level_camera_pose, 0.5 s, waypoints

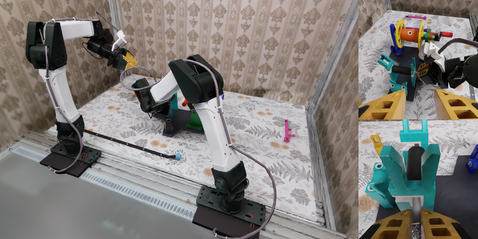R -64 507 828, 30 50 81, 93 2 -36, 7. L -195 326 857, 89 43 -16, -17 -3 -99, 30. Camera 598, 0 58 82, 100 0 0
R484627457530550581593502464007 L451581464589543484483497401030

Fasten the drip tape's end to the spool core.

R484627457530550581593502464022 L451581464589543483483497402030
